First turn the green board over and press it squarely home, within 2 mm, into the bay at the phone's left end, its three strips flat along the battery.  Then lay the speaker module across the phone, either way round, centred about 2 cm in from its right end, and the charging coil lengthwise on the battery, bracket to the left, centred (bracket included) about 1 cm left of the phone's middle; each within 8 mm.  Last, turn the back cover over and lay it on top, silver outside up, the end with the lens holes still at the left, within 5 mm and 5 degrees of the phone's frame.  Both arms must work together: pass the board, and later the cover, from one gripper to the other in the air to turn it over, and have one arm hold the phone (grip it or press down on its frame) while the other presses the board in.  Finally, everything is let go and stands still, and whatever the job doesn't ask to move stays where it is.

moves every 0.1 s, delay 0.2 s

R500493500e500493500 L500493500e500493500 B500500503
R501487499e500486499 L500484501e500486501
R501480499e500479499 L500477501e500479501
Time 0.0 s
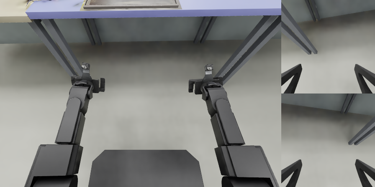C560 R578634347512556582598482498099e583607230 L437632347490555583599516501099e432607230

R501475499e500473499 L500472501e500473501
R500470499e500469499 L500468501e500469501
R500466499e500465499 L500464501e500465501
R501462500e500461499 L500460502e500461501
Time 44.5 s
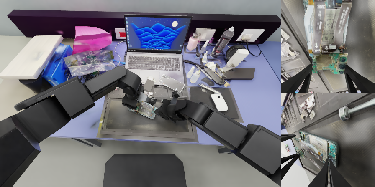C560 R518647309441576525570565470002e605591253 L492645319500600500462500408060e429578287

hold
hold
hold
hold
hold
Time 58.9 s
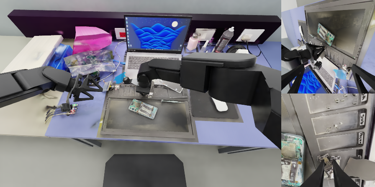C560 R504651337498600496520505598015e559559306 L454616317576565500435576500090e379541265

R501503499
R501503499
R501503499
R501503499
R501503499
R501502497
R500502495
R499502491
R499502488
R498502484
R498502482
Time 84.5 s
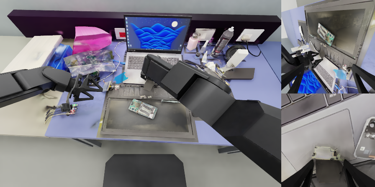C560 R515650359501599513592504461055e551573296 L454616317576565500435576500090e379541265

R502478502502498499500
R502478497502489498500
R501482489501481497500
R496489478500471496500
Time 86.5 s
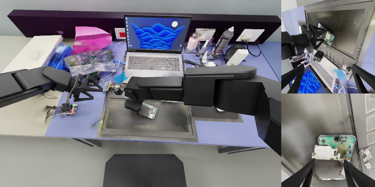C560 R496647315505600496540502592055e563565302 L454616317576565500435576500090e379541265

R504499504
R504499504
R504499504
R503499503
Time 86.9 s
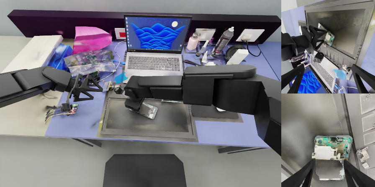C560 R496647316506600496540501592055e563565302 L454616317576565500435576500090e379541265

R503499503
R502499501
hold
R501502502
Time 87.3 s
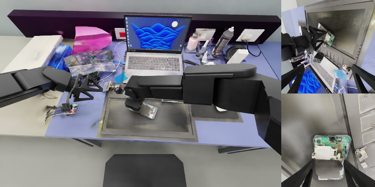C560 R497646317506600497540500592055e563564302 L454616317576565500435576500090e379541265

R502504503
R503507504
R504509504
R503509502e494497502
R501507499e493497502
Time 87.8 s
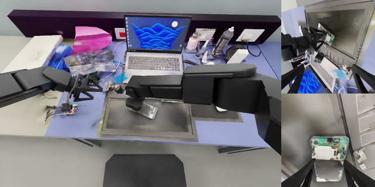C560 R497648318506600498540500592055e563564302 L454616317576565500435576500090e379541265

R499502499
R497499501
R497499501
R497499500
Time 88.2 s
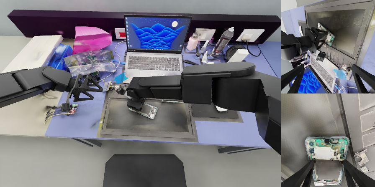C560 R498650318507600498540500592055e562563303 L454616317576565500435576500090e379541265

R498499500
hold
hold
hold
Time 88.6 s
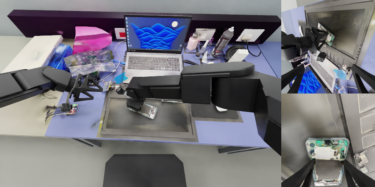C560 R498650318507600498540500592055e561563303 L454616317576565500435576500090e379541265

R500499500500500500514
R500499500500500500509
hold
hold
hold
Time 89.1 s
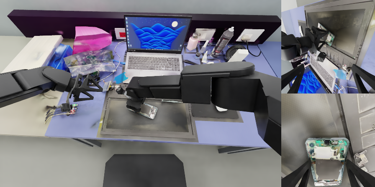C560 R498650318507600497540500592065e561563303 L454616317576565500435576500090e379541265

hold
R500496500
R500493500
R502486502
R503481501
R514481509501501501504
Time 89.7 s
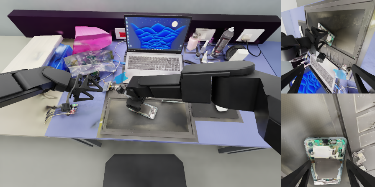C560 R498649319507600498540499592065e562562303 L454616317576565500435576500090e379541265

R525484517501502502500
R539489527502504501506
R545492533503505501505e535482503
R547493534503505502506
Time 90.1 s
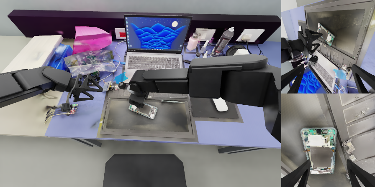C560 R503643323506600498541499591068e568558305 L454616317576565500435576500090e379541265

R550494535504505501505
R553497534503506500506
R553497535503506500505
R551495538504506501506
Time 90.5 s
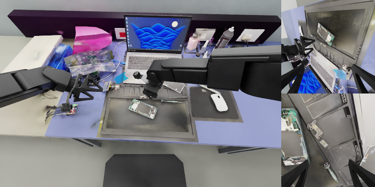C560 R520640334503600502544497590075e579552305 L454616317576565500435576500090e379541265

R551494538504507501500
R547499532503507500500e518497494
R541504527503506500500e512502494
R526514517502504500500
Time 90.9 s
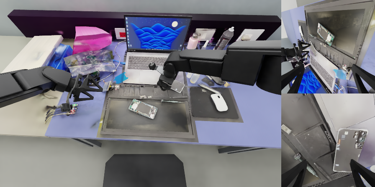C560 R537639347501600506549494587080e587548304 L454616317576565500435576500090e379541265

R518524505
R511524499
R503518498
R501510498
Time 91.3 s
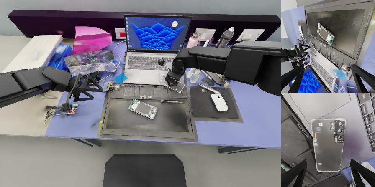C560 R546643354500600508554493584080e589549304 L454616317576565500435576500090e379541265

R504506497
R504505496
R504505496
R504506496
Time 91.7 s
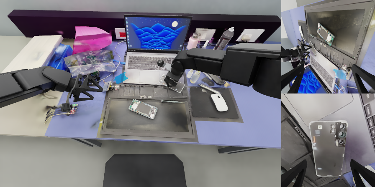C560 R545645355500600508554493584080e587551304 L454616317576565500435576500090e379541265

R504505496
R503504496
R502502498
hold
hold
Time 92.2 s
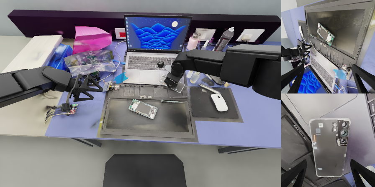C560 R546646354501600508553493584080e587552303 L454616317576565500435576500090e379541265

hold
R500503499
R501505500
R502508500500500501500
R500509501
R498508500
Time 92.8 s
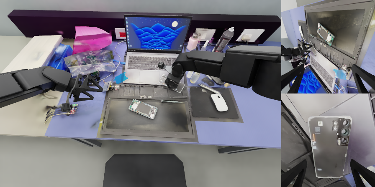C560 R547648354501600508553493584080e587552303 L454616317576565500435576500090e379541265

R497506500
R497504501
R498503501
R498502501
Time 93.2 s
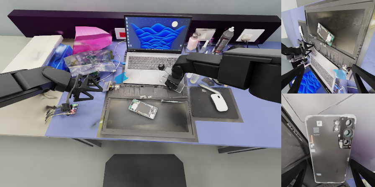C560 R547651354500600508553493585080e585554303 L454616317576565500435576500090e379541265

R498502501
R498502501
R498502500
R498502500
R498502501
R498502501
R498502500
R498502501501500500495
R498502501501500500495
R499502500500500500494
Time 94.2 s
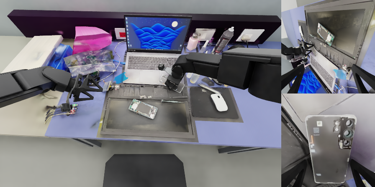C560 R547651354500600508553493585080e585554303 L454616317576565500435576500090e379541265

R499502500500501500494
R499502500500501500494
R499502498500500500494
R498502498500500500494
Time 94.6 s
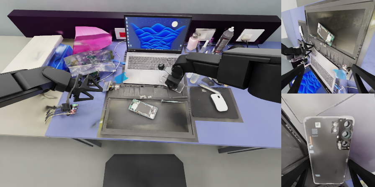C560 R547651354500600509553493585072e585554303 L454616317576565500435576500090e379541265

R498502497499500500494
R498502497499500500494
R497502497499500500494
R497502497499500500495
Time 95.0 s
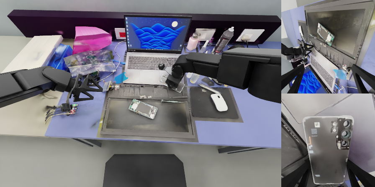C560 R547651355500600509553492584066e585554303 L454616317576565500435576500090e379541265

R497502497499500500507
R497502497
R497502497
R497502497
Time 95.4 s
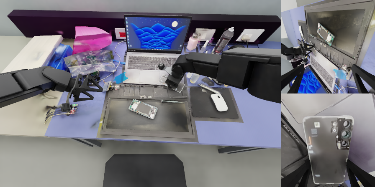C560 R547651355500600509553492584065e585554303 L454616317576565500435576500090e379541265

R497502497
R497502497
R497502497
R497502497
R497502497
R499497498
R500493499
R500484499499500502500 L501499500500501499500
R497476500500501504500 L502499500501501498500
R491468497498505509500 L508500500501500493500
R483463496496508515500 L514501498501500488500
